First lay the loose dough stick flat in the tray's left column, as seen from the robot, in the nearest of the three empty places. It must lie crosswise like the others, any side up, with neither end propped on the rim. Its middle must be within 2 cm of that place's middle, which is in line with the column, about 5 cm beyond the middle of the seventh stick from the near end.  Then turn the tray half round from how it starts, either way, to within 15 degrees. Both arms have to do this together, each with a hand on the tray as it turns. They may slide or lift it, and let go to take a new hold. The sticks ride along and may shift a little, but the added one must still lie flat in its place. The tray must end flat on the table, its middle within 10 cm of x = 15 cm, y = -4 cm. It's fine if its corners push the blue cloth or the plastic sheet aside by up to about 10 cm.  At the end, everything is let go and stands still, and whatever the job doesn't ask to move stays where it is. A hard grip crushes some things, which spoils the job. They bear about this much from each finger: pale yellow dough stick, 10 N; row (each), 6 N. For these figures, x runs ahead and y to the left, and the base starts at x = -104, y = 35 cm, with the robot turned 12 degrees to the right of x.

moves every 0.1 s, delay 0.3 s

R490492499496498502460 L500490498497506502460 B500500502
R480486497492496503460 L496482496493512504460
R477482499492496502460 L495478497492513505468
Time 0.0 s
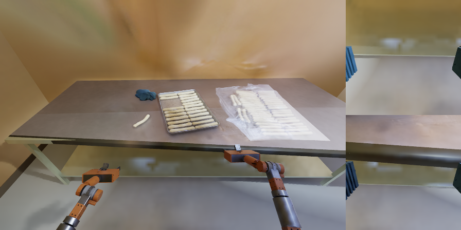C539 R594686387498565576600501503088e602653254 L404704367499569573600500502088e399655235 E500539

R477482499492495503461 L492476498493513506481
R477482498492495503474 L493476499494513505493
R478481499492496503486 L493476499493513504500
R477481500492495503495 L494477499493513505500
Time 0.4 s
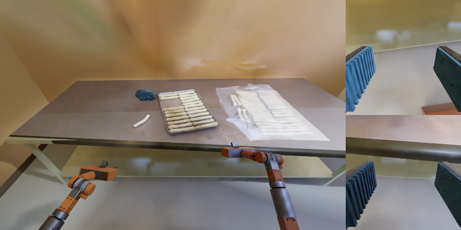C539 R586681385491573568600506507047e600651261 L405698364507576564599504484052e385652240 E500539

R478481500492495503500 L493476499493513505500
R478482499492496503500 L494476499493513505500
R477482499491495503500 L493475500494513505500
R477482499491495503500 L494475499494513504500
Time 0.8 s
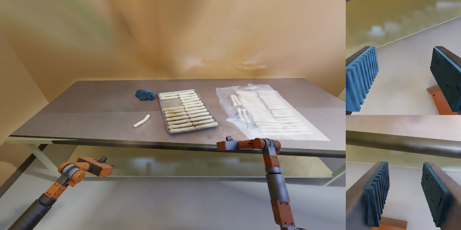C539 R576672385482580557598512513029e597646272 L405688362516584552592506462047e370645251 E500539

R477482499492496503500 L494476499493512504500
R487490500496497502500 L495485503497506503500
R498497501 L495495504
R501502499 L496500501
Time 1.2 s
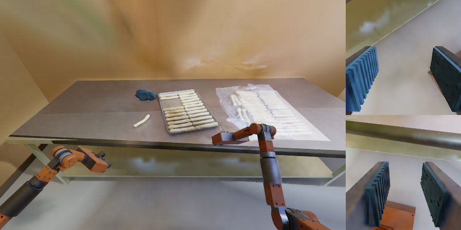C539 R565665384475586543597520517028e593641284 L405679360520590538581506442047e360636263 E500539

R501502499 L496499501
R501502499 L496499501
R501502499 L496499501
L497500501
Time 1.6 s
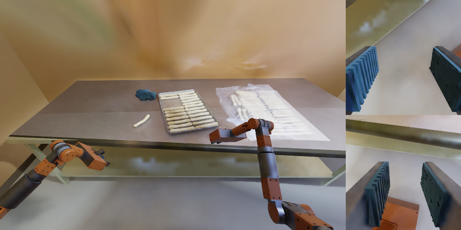C539 R562662384472587541596522519028e592638287 L404676361520591536579507439047e358633267 E500539

L499500500
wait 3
B505499501
B509497501
B514496500
B517495501
B518495501
B518494500
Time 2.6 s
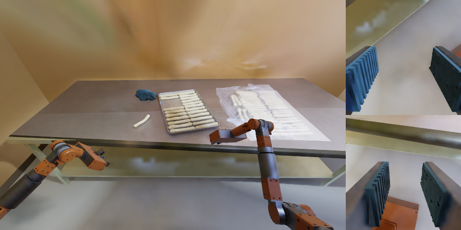C539 R562663384472587541596522519028e592639287 L404676361520591536579507439047e358633267 E500539

B518494501
B518494501
B519494501
B519494501
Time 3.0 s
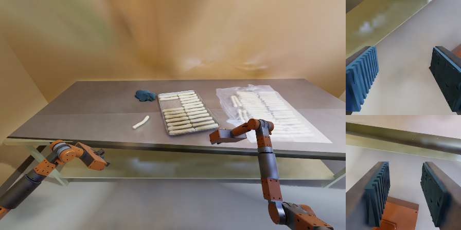C540 R561668385472587541596522520028e591643289 L403681361520591536580507440047e358638267 E500539

B519494501
B518494501
B518495500
B518495500
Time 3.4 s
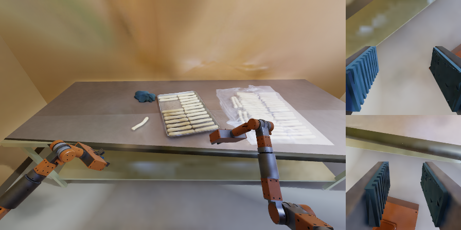C539 R556662388472587541596522519028e585638291 L398676366520591536579507439047e352633272 E500539

B518495501
B518494501
B518494501
B518494500
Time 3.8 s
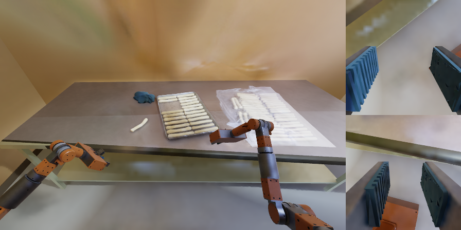C539 R559664387472587541596522519028e589640290 L401678364520591536579507439047e355635270 E500539

B518494500
B518494501
B518494501
B518494501
